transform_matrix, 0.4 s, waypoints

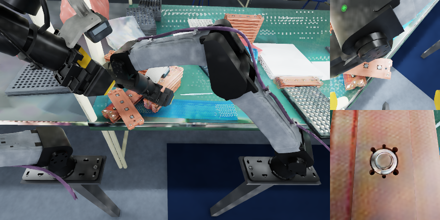R 275 56 57, 52 -37 -77, -56 -83 2, 91. L 114 176 270, 43 -49 -75, -75 -66 0, 81. Camera -178 43 498, 64 -3 -77, -1 -100 3
right matrix: 0.639 -0.564 0.523 0.275 -0.423 -0.825 -0.374 0.056 0.643 0.018 -0.766 0.057; gripper: 0.091
left matrix: 0.496 -0.753 0.433 0.114 -0.569 -0.658 -0.494 0.176 0.657 -0.001 -0.754 0.270; gripper: 0.081

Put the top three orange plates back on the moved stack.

right matrix: 0.638 -0.564 0.524 0.275 -0.425 -0.825 -0.372 0.056 0.642 0.015 -0.766 0.058; gripper: 0.032
left matrix: 0.495 -0.753 0.433 0.114 -0.569 -0.658 -0.494 0.176 0.657 -0.001 -0.754 0.270
